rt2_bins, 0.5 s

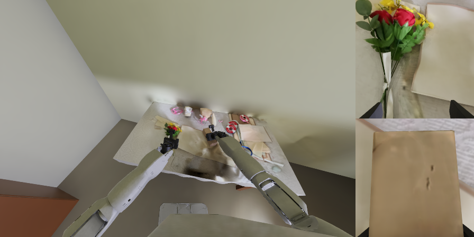R 682 -250 59, 55 15 -82, 26 -97 -1, 63. L 556 103 192, 69 -13 -71, -17 -99 1, 62. Base. Camera 158 60 909, 66 0 -75, 1 -100 0

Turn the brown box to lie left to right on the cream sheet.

0 129 133 127 128 128 201 88 128 128 128 128 128 128 76 128 128 128
